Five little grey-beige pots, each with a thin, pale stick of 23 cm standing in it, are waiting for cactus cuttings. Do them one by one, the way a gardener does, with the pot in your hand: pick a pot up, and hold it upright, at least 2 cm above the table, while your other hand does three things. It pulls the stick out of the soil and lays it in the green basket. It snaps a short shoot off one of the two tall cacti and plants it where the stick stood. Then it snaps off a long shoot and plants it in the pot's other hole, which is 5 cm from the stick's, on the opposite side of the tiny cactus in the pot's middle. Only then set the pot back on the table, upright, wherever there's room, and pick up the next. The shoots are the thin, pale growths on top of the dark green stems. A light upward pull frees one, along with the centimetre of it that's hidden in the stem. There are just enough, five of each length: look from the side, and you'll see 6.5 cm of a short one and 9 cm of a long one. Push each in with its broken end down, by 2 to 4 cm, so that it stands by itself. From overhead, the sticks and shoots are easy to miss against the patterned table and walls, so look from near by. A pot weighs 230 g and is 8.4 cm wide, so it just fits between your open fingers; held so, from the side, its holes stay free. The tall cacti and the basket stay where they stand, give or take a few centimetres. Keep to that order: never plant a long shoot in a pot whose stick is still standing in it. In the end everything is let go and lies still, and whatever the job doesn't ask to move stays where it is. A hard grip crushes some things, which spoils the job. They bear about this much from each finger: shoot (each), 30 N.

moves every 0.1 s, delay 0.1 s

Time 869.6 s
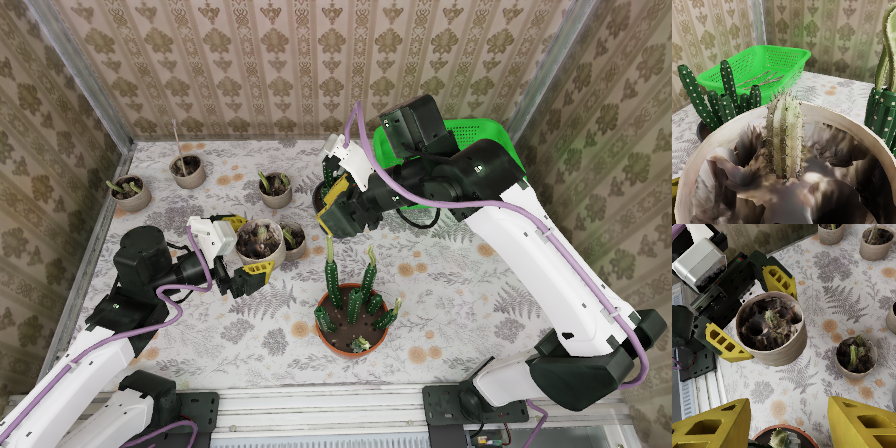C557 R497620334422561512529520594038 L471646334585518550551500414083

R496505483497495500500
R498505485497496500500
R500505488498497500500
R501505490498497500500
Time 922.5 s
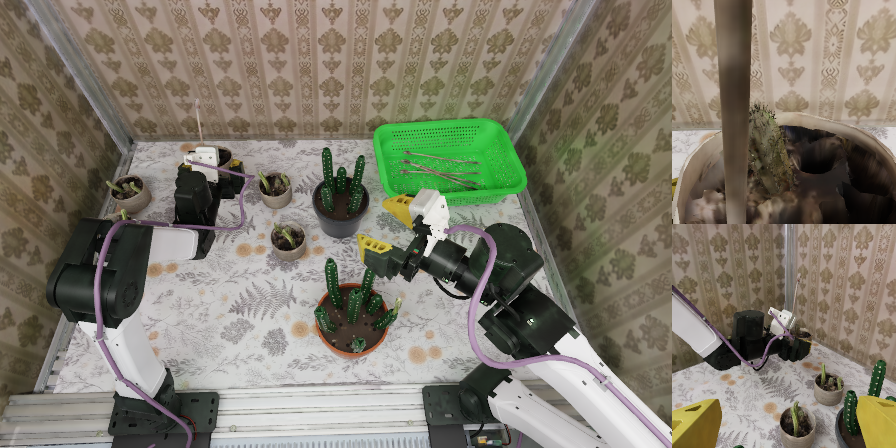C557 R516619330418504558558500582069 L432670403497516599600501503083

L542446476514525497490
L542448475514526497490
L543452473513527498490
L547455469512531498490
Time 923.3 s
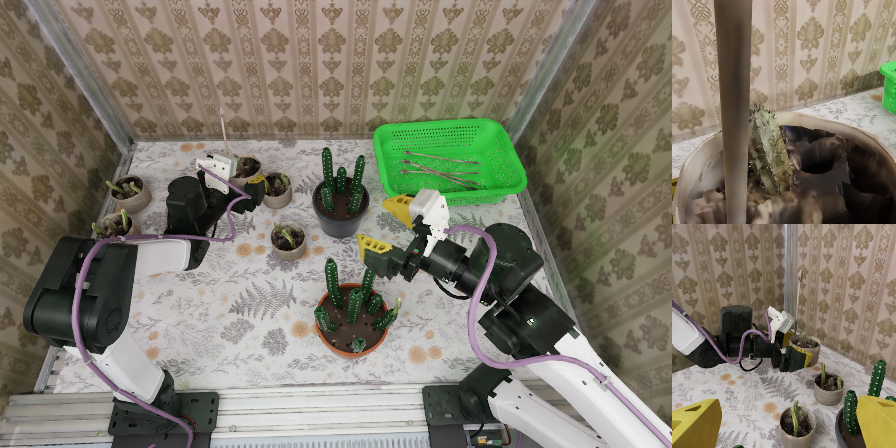C557 R516619330418504558558500582069 L451666393539516591592497461083

L549457450513534497490
L539458459514527497490
L537460457513526496490
L537462455513527496490
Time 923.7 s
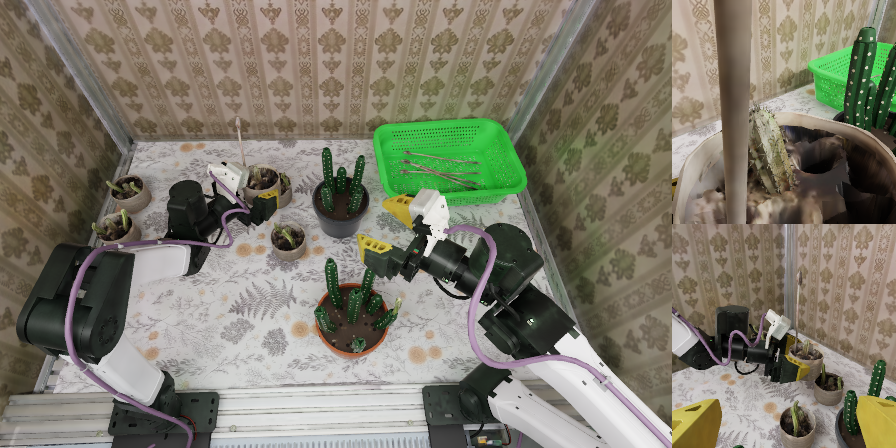C557 R516619330418504558558500582069 L464665383564515576577494436083

L532463459513523497490
L534461456513525496490
L535462452513526496490
L530464457512523496490
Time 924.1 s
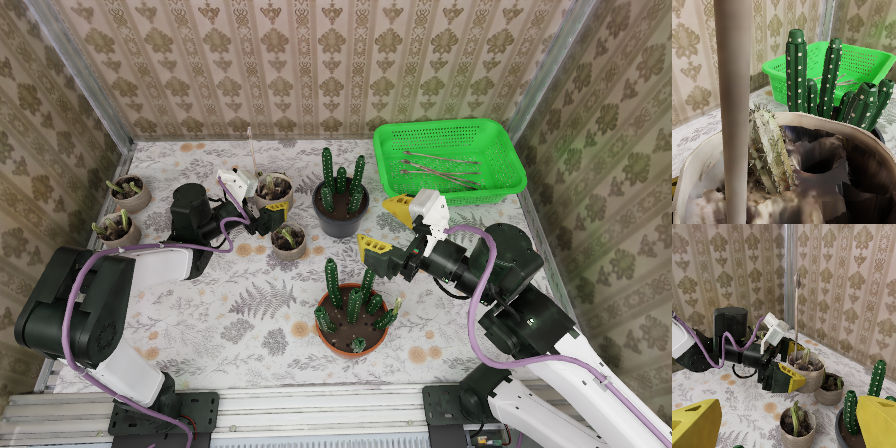C557 R516619330418504558558500582069 L472664375577514563564493424083

L531467453512525497490
L532468451511526497490
L527469455511523496490
L528469453511524496490
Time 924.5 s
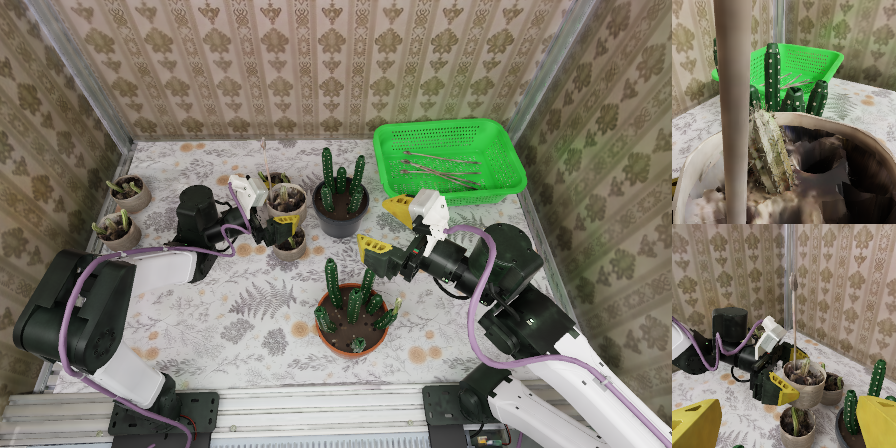C557 R516619330418504558558500582069 L480662367587512547548493413083

L525470455510523496490
L525471455510522496490
L518471463510518496490
L516470467511516495490
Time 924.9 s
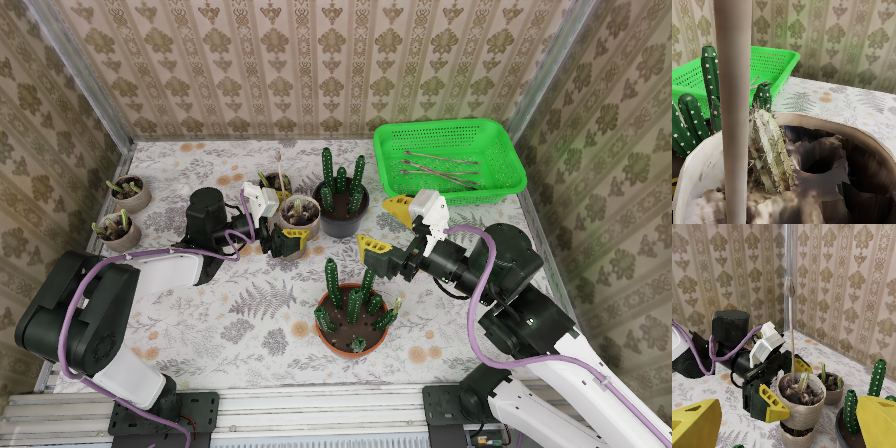C557 R516619330418504558558500582069 L487662359593512534535492407083

L513470470511515495490
L514470470511515495490
L513470471511514495490
L512471474510513495490
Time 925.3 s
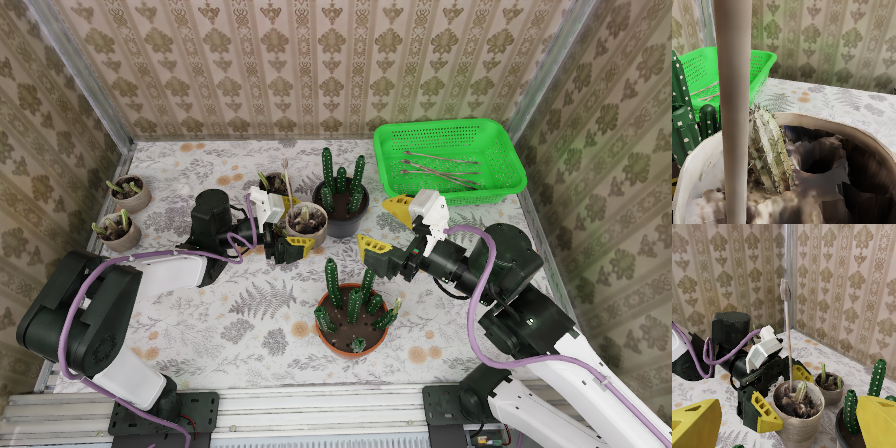C557 R516619330418504558558500582069 L491662354597511524525492403083

L510471476510512495490
L510471477510512495490
L510471477510511495490
L510471479510511495490
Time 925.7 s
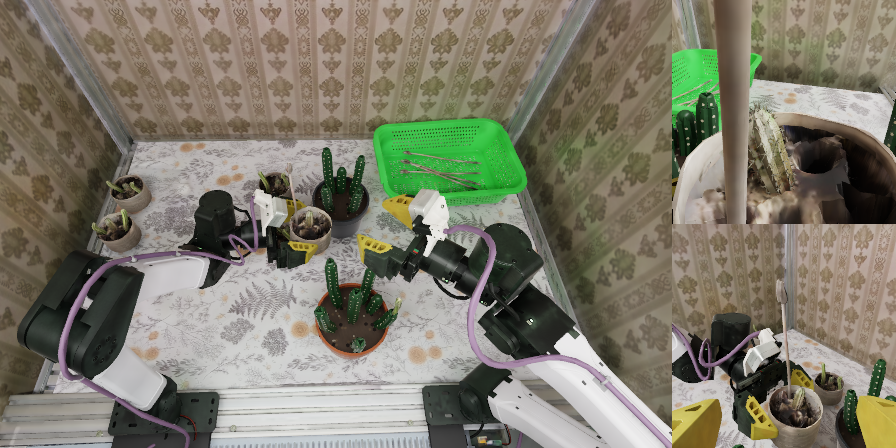C557 R516619330418504558558500582069 L493662351598510519519492402083

L508472482510509496490
L506472484510508496490
L505471486510507495490
L505469487511507495490
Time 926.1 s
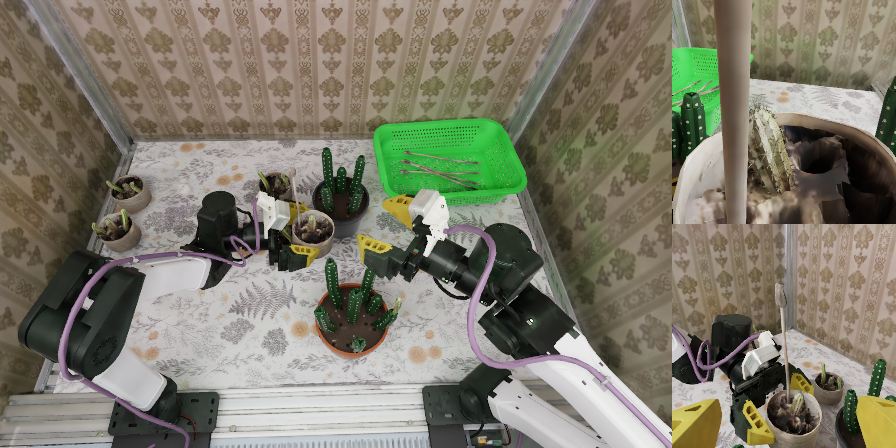C557 R516619330418504558558500582069 L494662349598511515516491402083

L505469487511507495490
L505469487511507495490
L504471488510506495490
L502477492508504496490
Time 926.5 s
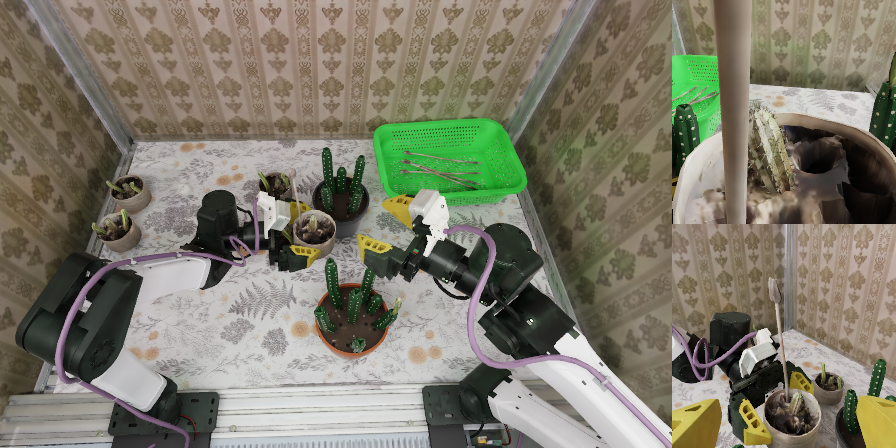C557 R516619330418504558558500582069 L495660348599510513514493401083

L501488497505502497490
L500496500
hold
L500501502
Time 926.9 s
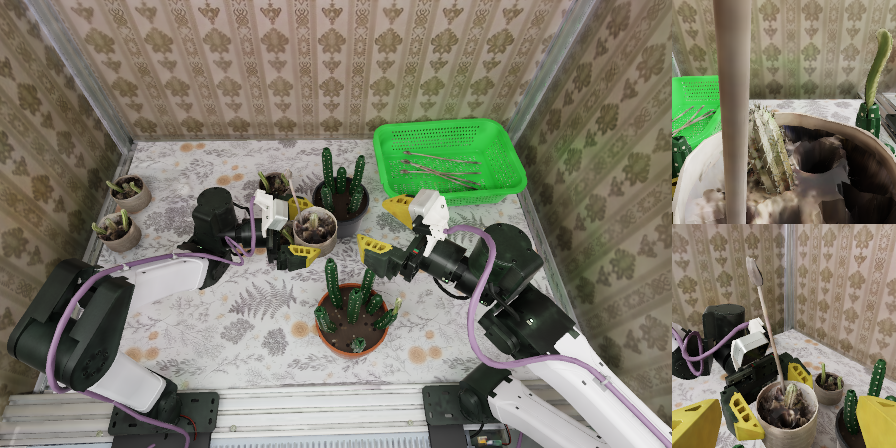C557 R516619330418504558558500582069 L495654345599505509509500400083

L500502502
L500503502
L500504502
L500504502
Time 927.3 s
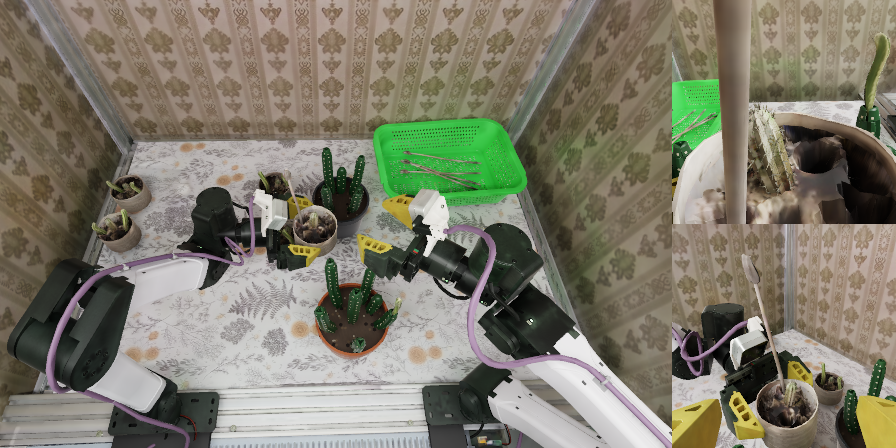C557 R516619330418504558558500582069 L495653345599504509509502400083

L500504502
L500504502
L500504502
R488493507506502503495 L500504501
R477486515511503505495 L500504501
R472478518516504507490 L500504501
R467476522517505508490 L500504501
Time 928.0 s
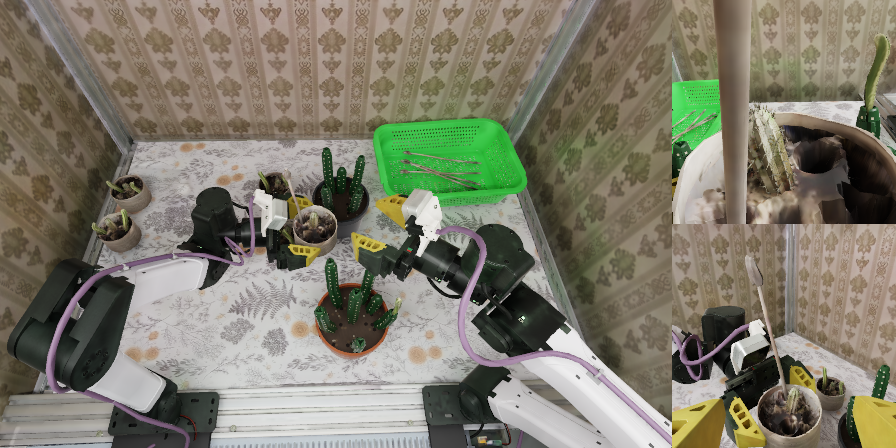C557 R512619332418502557557498582064 L495653345599504509509502400083

R466473520518505509490 L500504501
R470472516517504510490 L500503501
R470469515517504511490 L500503500
R469466515517503512490
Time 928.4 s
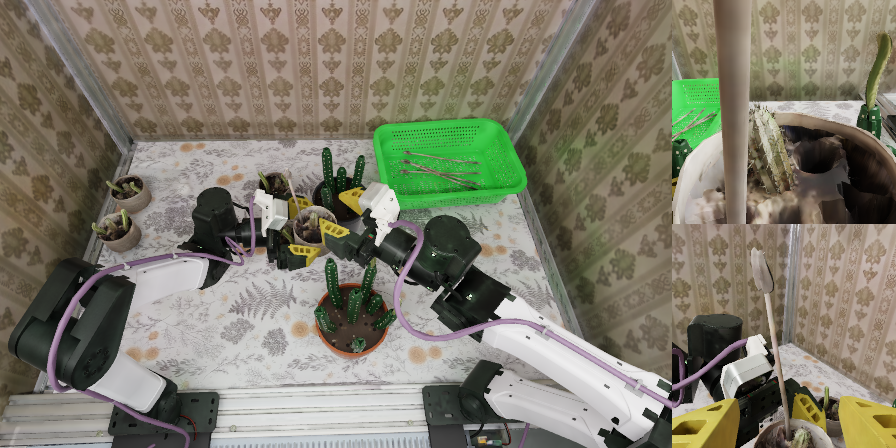C557 R499622338419497558558492581048 L496654346599505509509501400083

R470467513516503512490
R472468513513502510490
R475465513510501509493
R480464511508500508500
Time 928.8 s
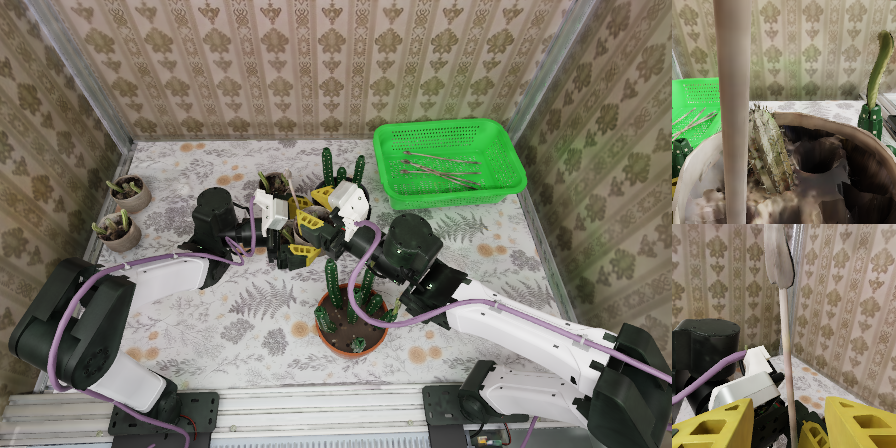C557 R489624343419493558558488580034 L496654346599505509509501400083

R484470508507500506500
R490474503506500505495
R493475500506500505495
R495475498506500506490
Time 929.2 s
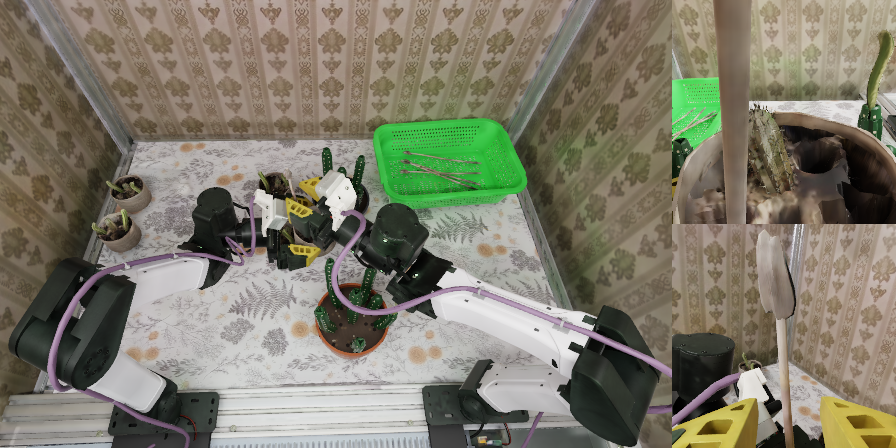C557 R485623346419492558559487580029 L496654346599505509509501400083

R495475498506500506490
R495476498505500506490
R495476498505500506490
R497479499505500505491
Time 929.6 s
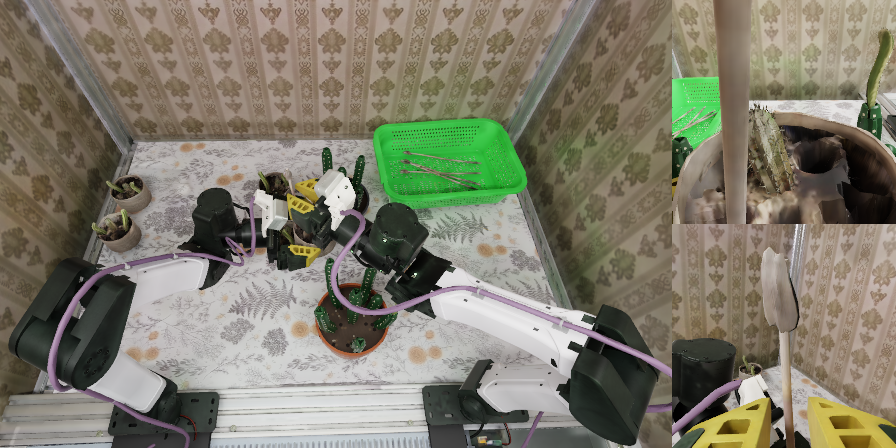C557 R484621345419490557558487580015 L495654346599505509509500400083

R499486500503501503493
R500494501502501501495
R500500501500500500495
hold
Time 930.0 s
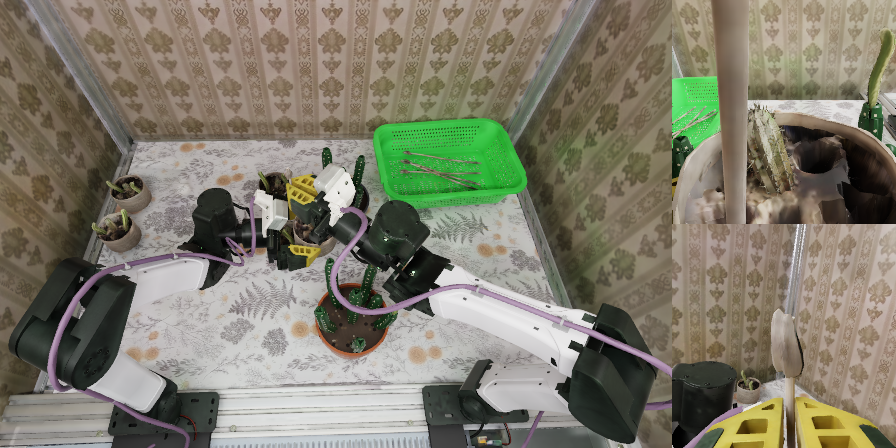C557 R484616345419485557559486579004 L495654346599505510510500400083

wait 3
R500486499500500500505
R499472497
R499460496
R500457494
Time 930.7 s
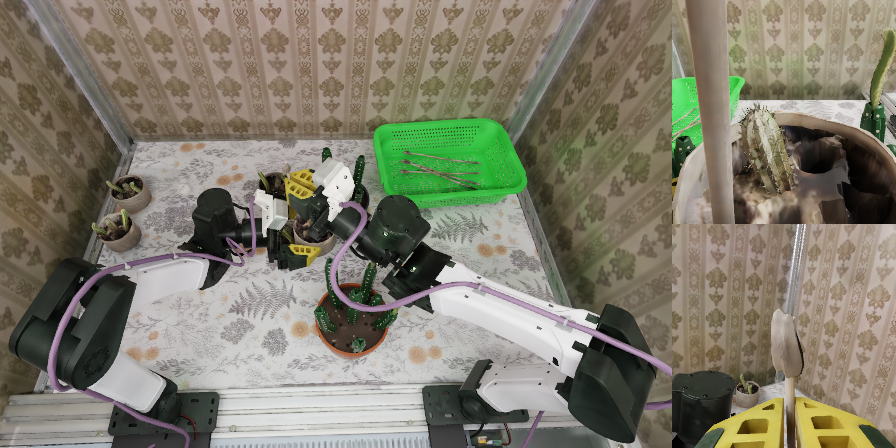C557 R483612346420484557559486579004 L495654346599505511511501401083

R508468499499502496500
R515473505500504494500
R524495514501506490500
R530516521500508485500
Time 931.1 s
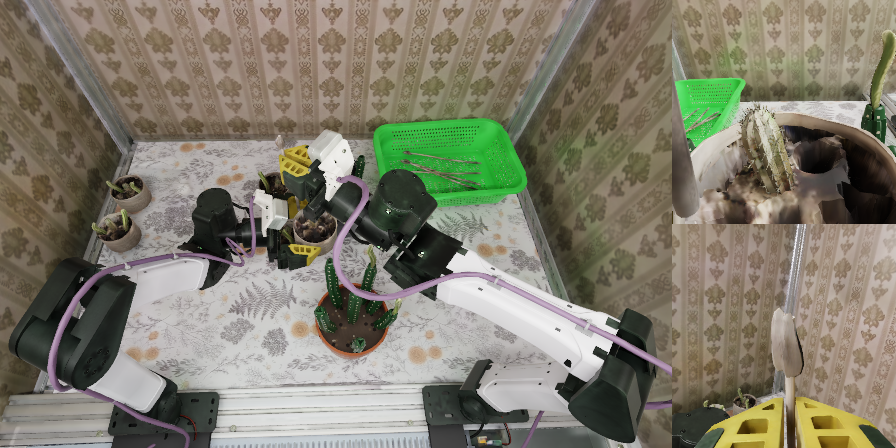C557 R483601346420483558560485579004 L495654346599504511511502401083

R532533525499509482500
R521531514498505485500
R519534511497503485500
R521539513497502484500
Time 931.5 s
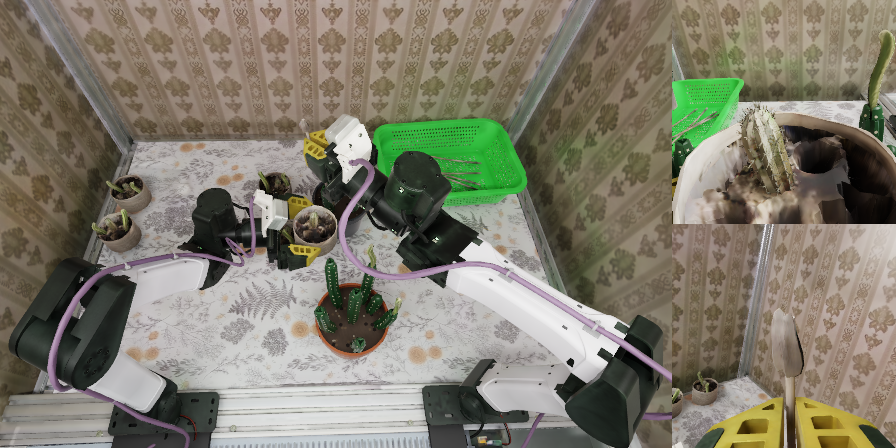C557 R492602356427489567567476570004 L495654346599504510510501401083

R526545519497504482500
R520540512496503485500
R518541511495502484500
R519544514495502483500
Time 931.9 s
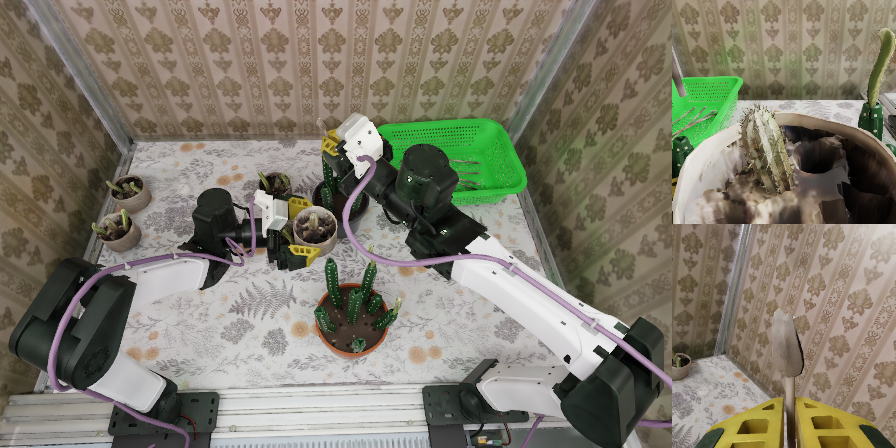C557 R498607363431495572569468565004 L495654346599505510510501400083

R525549521494504482500
R518546515493502485500
R515552515492501484500
R517555517491501483500
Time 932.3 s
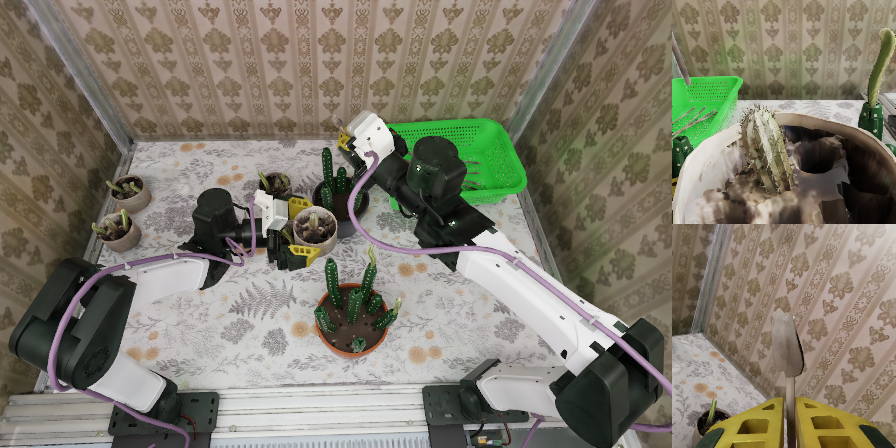C557 R505611369435500576570459559004 L495654346599505510510500400083

R523559523491503481500
R517552516491501485500
R516551514491501485500
R518550515491501485500
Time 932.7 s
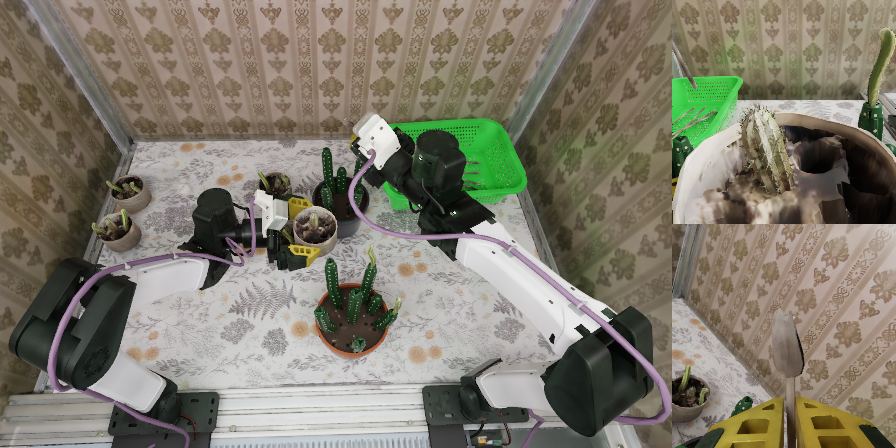C557 R511620377440509580567451556004 L495654346599505510510500400083

R524553520490502483500
R518547515490501486500
R518544514491500487500
R518538514492500487500
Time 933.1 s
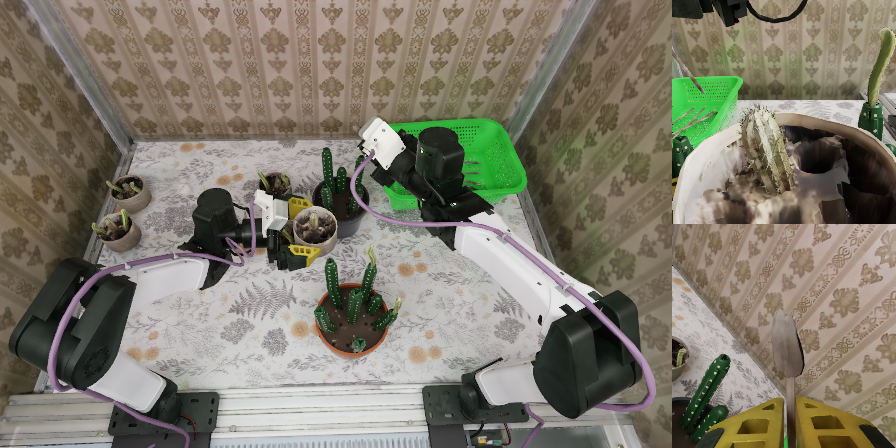C557 R518630384447520582563444554004 L495654346599505510510500400083

R524539520492501486500
R518532514493500489500
R518531514493500489500
R519531515493500488500
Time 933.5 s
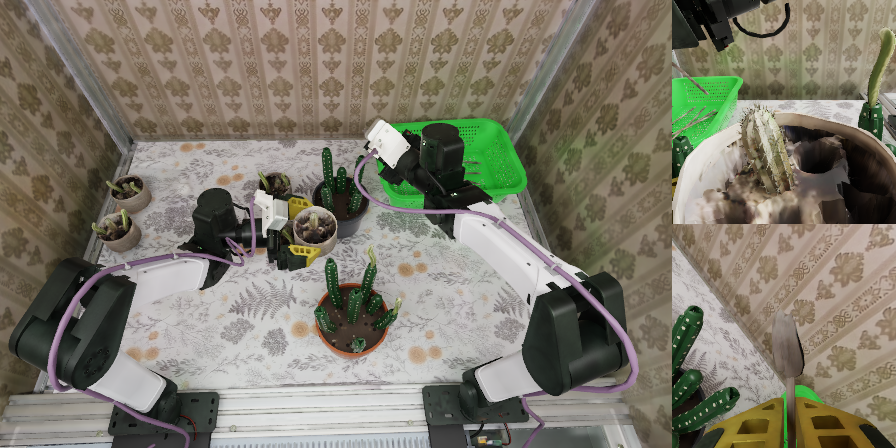C557 R525639391453529583558439554004 L495654346599505510510500400083

R523534520492501487500
R519531514492500490500
R519533513491500490500
R521534515491500489500
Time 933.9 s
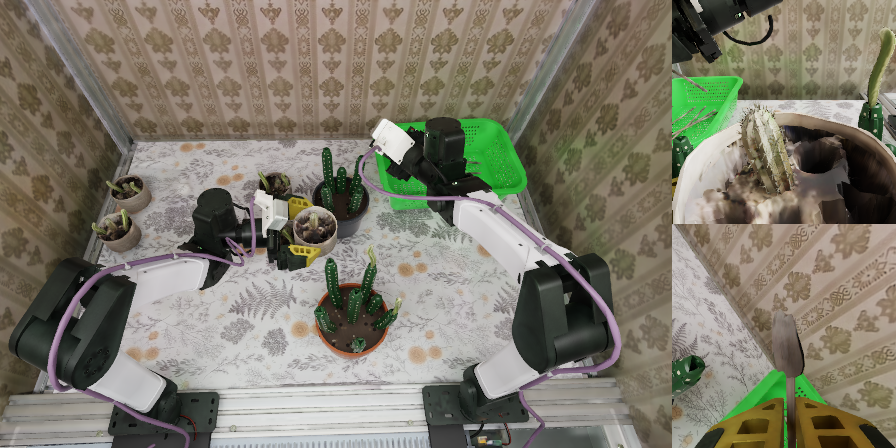C557 R531645399459535584553434553004 L495654346599505510510500400083

R525536520490501488500
R520533513490500490500
R520535512490500490500
R522534513490501489500
